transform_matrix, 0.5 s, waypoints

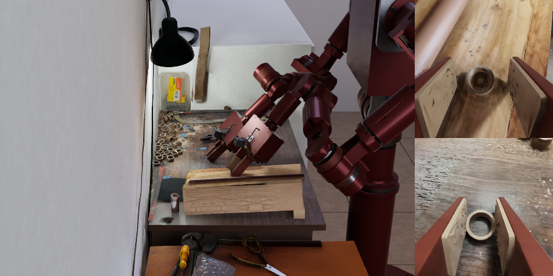R 472 -81 17, 70 11 -71, 16 -99 0, 19. L 413 171 97, 62 18 -76, 27 -96 -1, 35. Camera 477 1779 890, 0 -92 -40, -100 0 0
right matrix: 0.699 0.161 0.697 0.472 0.116 -0.987 0.112 -0.081 0.706 0.003 -0.709 0.017; gripper: 0.019
left matrix: 0.735 0.269 0.623 0.413 0.197 -0.963 0.184 0.171 0.649 -0.013 -0.761 0.097; gripper: 0.035

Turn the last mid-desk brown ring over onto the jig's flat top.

right matrix: 0.699 0.160 0.697 0.470 0.109 -0.987 0.117 -0.081 0.707 -0.006 -0.707 0.025; gripper: 0.005
left matrix: 0.764 0.324 0.558 0.412 0.270 -0.946 0.180 0.171 0.586 0.013 -0.810 0.115
